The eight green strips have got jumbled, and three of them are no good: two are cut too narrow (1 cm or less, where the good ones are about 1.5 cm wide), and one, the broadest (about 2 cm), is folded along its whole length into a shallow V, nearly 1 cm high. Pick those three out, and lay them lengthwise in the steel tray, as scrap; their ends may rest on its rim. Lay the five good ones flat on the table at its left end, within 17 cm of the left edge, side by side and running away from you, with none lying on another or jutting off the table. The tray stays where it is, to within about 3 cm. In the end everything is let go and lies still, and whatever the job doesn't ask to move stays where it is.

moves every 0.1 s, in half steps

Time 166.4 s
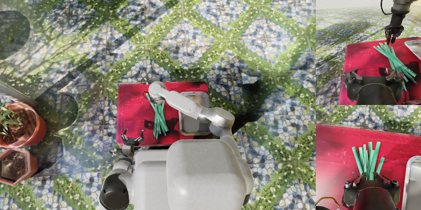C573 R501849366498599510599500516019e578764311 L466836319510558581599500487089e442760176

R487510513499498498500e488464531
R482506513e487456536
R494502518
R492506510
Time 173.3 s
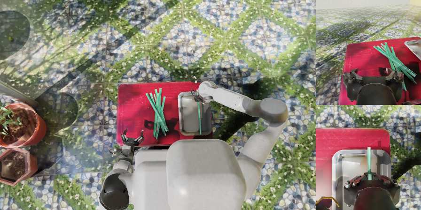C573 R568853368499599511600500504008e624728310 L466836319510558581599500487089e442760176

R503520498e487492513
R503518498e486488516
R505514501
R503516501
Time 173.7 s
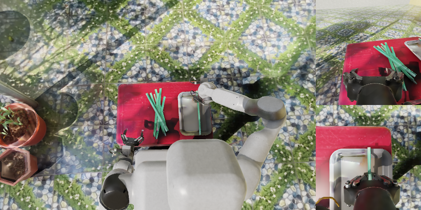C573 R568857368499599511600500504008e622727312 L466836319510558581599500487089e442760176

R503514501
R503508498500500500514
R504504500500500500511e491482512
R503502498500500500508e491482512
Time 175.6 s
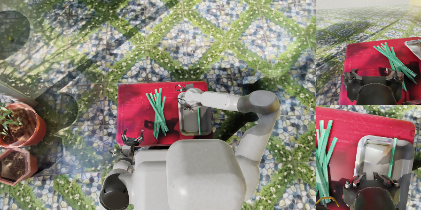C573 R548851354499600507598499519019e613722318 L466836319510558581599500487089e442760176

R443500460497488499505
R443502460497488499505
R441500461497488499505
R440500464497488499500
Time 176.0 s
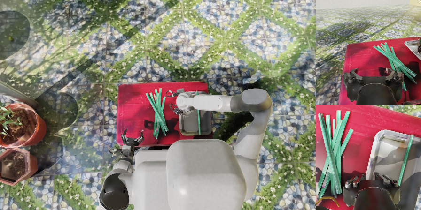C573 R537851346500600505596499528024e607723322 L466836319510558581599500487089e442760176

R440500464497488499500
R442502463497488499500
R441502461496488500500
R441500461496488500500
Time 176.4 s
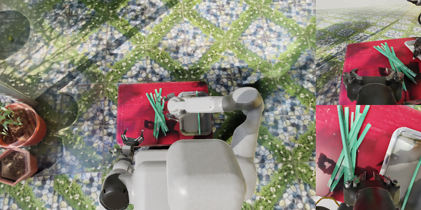C573 R525852339500600503593499536024e599726324 L466836319510558581599500487089e442760176

R447500467497488499500
R456502470498490501500
R464502475498492501500
R480500486
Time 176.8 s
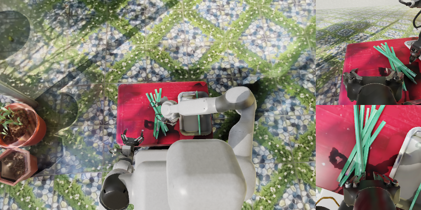C573 R517852333499600501591500542024e593727326 L466836319510558581599500487089e442760176

R482500490500496500505
R484500489499496498505
R478500487
R483500492e493516497
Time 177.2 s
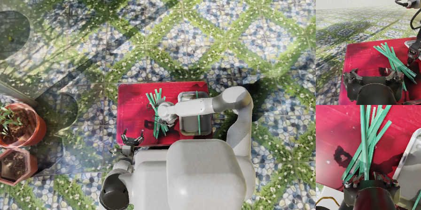C573 R514852331500600501590500544029e590728327 L466836319510558581599500487089e442760176

R487502494500498500500e498518497
R488502491
R487500494500496500500
R487500494
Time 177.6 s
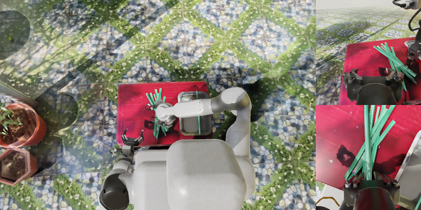C573 R512852330500600501589500545029e589730326 L466836319510558581599500487089e442760176

R491500496
hold
hold
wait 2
R499520503
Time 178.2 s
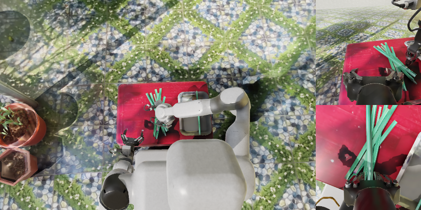C573 R511852329500600501589500546029e588730326 L466836319510558581599500487089e442760176

R501540506500498500500
R504540502
R504530500
R502518499
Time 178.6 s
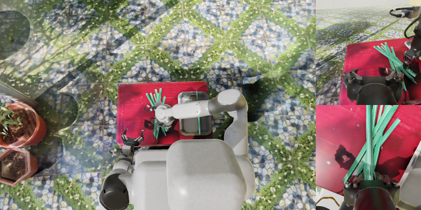C573 R511859330500600501589500546029e587734326 L466836319510558581599500487089e442760176

R502514499
R502510499
R501510497
R502506499500498500494
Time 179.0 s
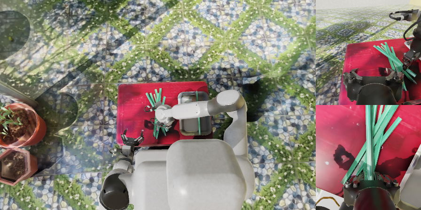C573 R511861330500600501589500546028e586735325 L466836319510558581599500487089e442760176

R502504499500498500494
R502502499500500500488
R503502498499500498488
R503502498497500499488
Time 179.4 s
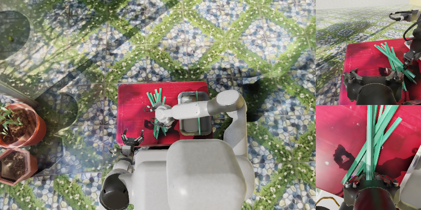C573 R511861330500600501589500546019e586735325 L466836319510558581599500487089e442760176

R502500499500500500489
R500500500500500500494
R502500499500500500494
R502482499500500500494
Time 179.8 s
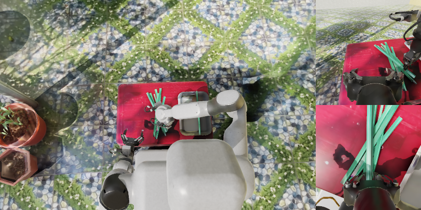C573 R511861330500600501589500547019e586735325 L466836319510558581599500487089e442760176

R500464500500500500504
R497442502
R495430503e524474502
R495454503e518488499
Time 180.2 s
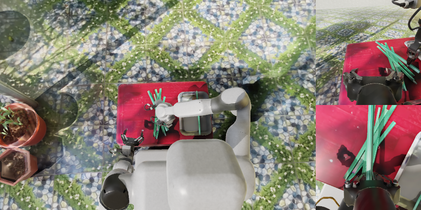C573 R512851330500600501589499546019e589731326 L466836319510558581599500487089e442760176

R493484500
R498498497
hold
hold
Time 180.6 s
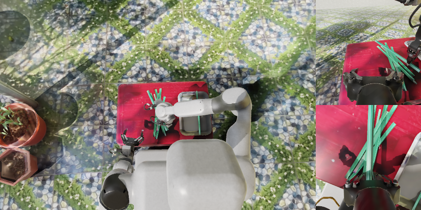C573 R511849330500600501588500547019e591730326 L466836319510558581599500487089e442761177

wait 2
R526500496500506500500 L505502509484498500490
R552500494500514500500 L509504518468496501490
R570502492500516500500 L515486536468494501483
R570500488500516500500 L516484537469494503488e321536660
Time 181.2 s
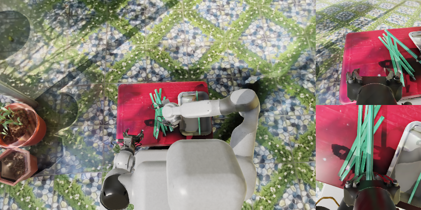C573 R522850329500600500592500538019e600729323 L467838321507575566600498492074e440768186

R568500489500516500500 L517486536466496502483e243500728
R566498490500516500500 L510504520454500509488e244476777
R568500489500516500500 L506512513443500511483e306472793
R568500489500516500500e568502461 L493514511438498514488e366468787
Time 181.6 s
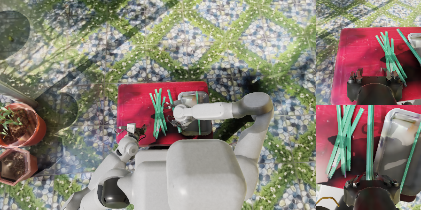C573 R536849327500600500596500527019e612728318 L474837326509585552600492495055e412770218

R568500489500516500500e566504458 L482514513436498518483e415468769
R565500488500516500500 L477508521439498518489e455468745
R565498491501516502500 L481500530442496516483e487470718
R566500490501516502500 L487496541449496512488e501458698
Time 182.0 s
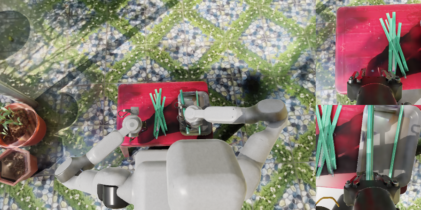C573 R550849325500600501599500515019e624727310 L474839326503599516600497499036e404767255

R568508489500516500500 L499496548460494508486e505444670
R562516490500516500500 L500500549474494507492
R541534494500510500500e525520468 L510512550487492506495
R520546495e506534482 L520518563498488504500e529484571
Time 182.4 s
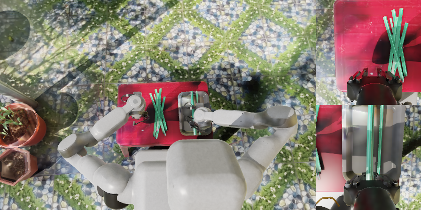C573 R560854324500600501600500507019e632727303 L476840336500600500600500505026e407760280

R505532497498502501514 L528524562500486500500e533490562
R503512501500500500509 L525526564501486502500
R498502504500500500506 L526528562499486503500
L530530561498486501500e543492556
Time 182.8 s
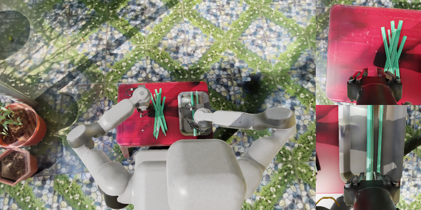C573 R561857323500600500600500506029e632730302 L483845348500600500599500515026e415760290

L528530562500486500500e540482558
L521528565501486502500
L521528558501486502500
L520524549500488500500
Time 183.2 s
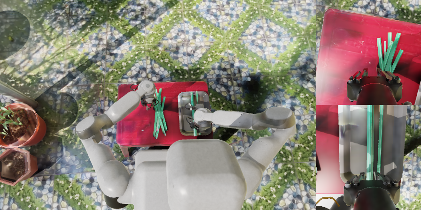C573 R561857324500600500600500506029e631730302 L488851359500600500597500524026e424759299

L517518539500492500500e529474543
L508510525e512462539
L500506523500496504500
L505508520
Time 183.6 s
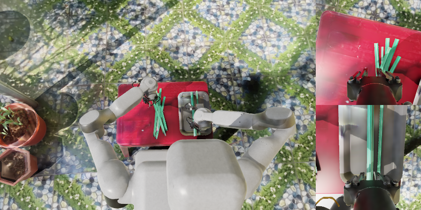C573 R561857324500600500600500506029e631730302 L490853364499600500596501528026e428755305

L509508518500496500500e516482523
L506508517e509476523
L499506517501496502500
L504506514
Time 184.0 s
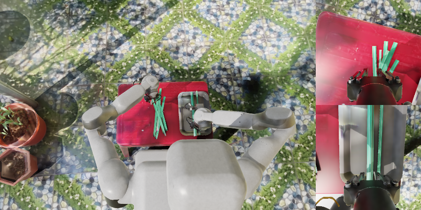C573 R561857324500600500600500506029e631730302 L492855367500600500595501530026e430752308

L506506513
L508506514500496500500e515488517
L503502510e509484515
L497500507
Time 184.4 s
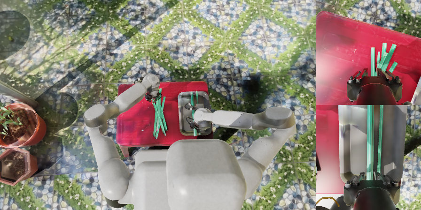C573 R561857324500600500600500506029e631730302 L493855369500600500595500532026e432751310

hold
hold
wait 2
R500474500 L502514503
R500450500 L502528503
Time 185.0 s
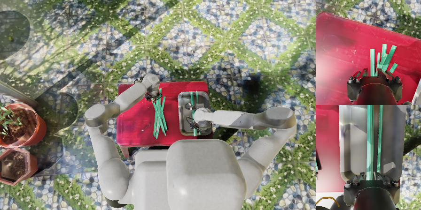C573 R561854323500600500600500506029e632729302 L493857370500600500595500532026e433751311

R499430505 L500530500
R498426501 L497526495
R498450501 L499514498
R498480501e510498489 L500510496
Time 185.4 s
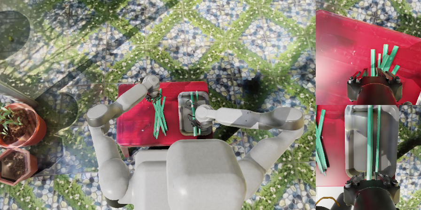C573 R560843324500600500600500506029e635723300 L493860370500600500595500532026e434752311

R502496499e505506492 L501510497
L501512495
L501512495
L501508497498502501494e503496505
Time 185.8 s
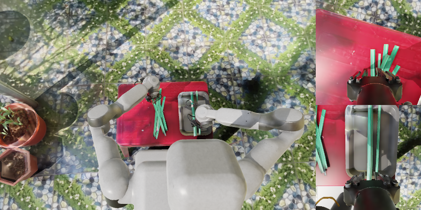C573 R560843324500600500600500506029e636724299 L493862370500600500595500532025e435753311

L501506497498502501494e503494505
L498504497500500500488
L497504495500500500489
L497504495500500500490
